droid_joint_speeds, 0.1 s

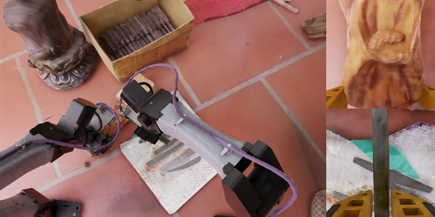R joints 49 114 90 -59 -2 -11, 257 10 74, 6 11 -99, 87 -49 0, 14. L joints -25 78 35 -23 4 9, 250 172 31, 34 -23 -91, -57 -82 0, 67. Camera 49 -37 793, 37 2 -93, 9 -100 1

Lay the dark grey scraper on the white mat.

[0.00, 0.01, 0.00, 0.01, 0.00, -0.01, 0.89, 0.00, 0.00, 0.00, 0.00, 0.00, 0.00, 0.71]
